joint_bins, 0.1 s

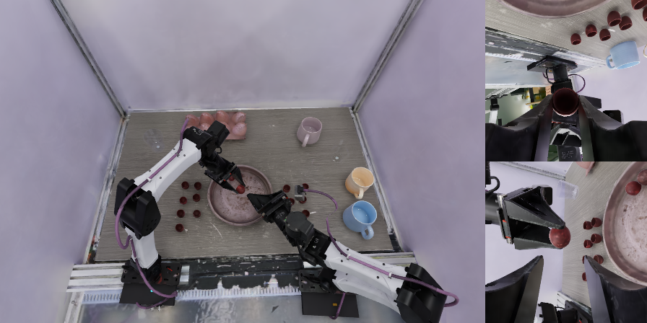R joints 55 54 20 24 22 74, 220 -41 208, 83 54 -16, 6 -36 -93, 48. L joints -31 108 99 -75 30 -79, 263 19 200, -17 -48 -86, 76 -62 19, 30. Camera -105 -13 1002, 50 2 -86, 5 -100 0

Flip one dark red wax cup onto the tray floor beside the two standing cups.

128 128 128 127 128 128 138 128 128 128 128 129 128 68
